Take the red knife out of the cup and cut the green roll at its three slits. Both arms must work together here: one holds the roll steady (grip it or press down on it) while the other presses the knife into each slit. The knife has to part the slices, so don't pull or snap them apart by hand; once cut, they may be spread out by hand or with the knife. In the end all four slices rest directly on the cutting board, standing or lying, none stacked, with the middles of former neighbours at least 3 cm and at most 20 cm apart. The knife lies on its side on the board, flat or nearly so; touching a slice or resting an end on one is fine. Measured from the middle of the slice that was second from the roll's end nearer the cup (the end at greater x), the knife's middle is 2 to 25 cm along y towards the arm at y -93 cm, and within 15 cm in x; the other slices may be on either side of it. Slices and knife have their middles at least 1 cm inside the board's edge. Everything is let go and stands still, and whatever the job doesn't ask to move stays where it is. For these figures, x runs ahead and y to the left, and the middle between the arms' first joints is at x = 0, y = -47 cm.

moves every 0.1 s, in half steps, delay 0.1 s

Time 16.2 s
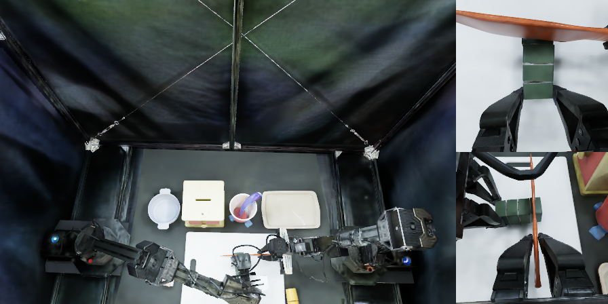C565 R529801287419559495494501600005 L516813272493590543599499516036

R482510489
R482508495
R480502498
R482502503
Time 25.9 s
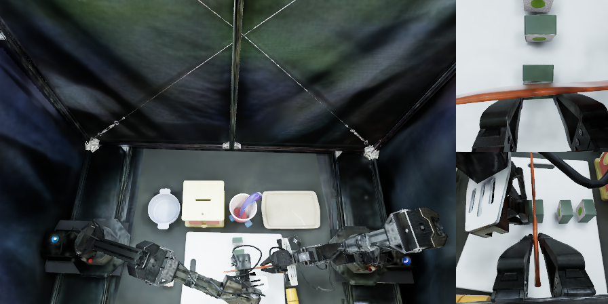C565 R532798277420558487486502599005 L516813271494590543599500516036

R504526499
R497524497
R489522493
R484516490
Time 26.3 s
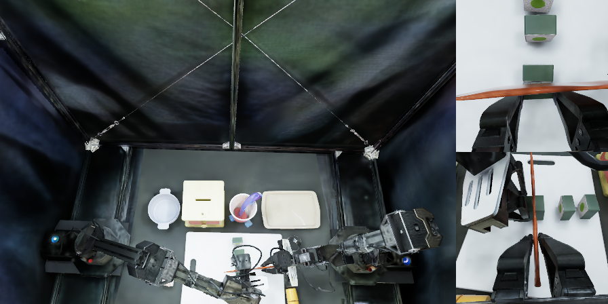C565 R533801277420559488486502599005 L516813271494590543599500516036

R479512487
R477510486
R475512493
R479514498
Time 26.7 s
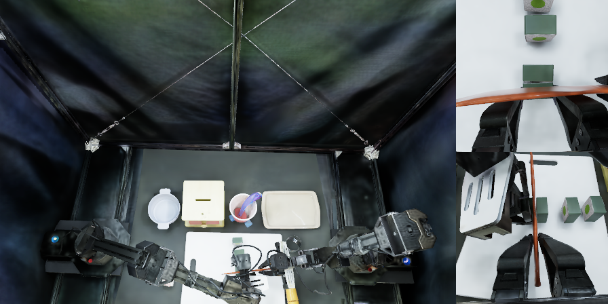C565 R529802275420558488486502599005 L516813271493590543599500516036

R482514503
R484514509
R487516512
R488518516
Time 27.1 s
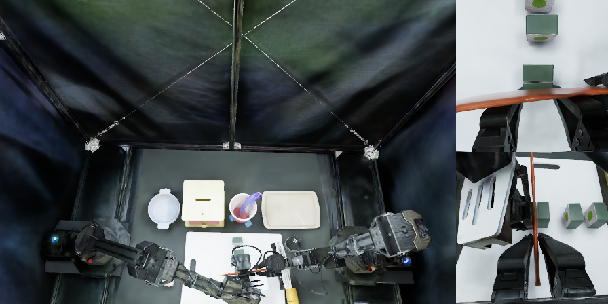C565 R527802275419558487485501599005 L516813271493590543599500516036

R489518518
R493518517
R498516513501504496495
R500516513501504496495
